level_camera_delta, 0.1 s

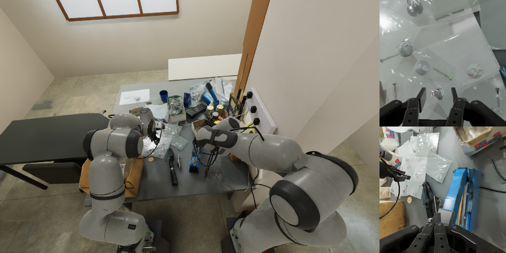R 20 860 559, -47 85 23, 87 49 -5, 0. L -315 1052 725, 0 100 -1, 78 0 -63, 46. Camera 1082, -3 77 64, 100 3 0

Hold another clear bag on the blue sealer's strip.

R500500500500500500499 L501504501500500500501
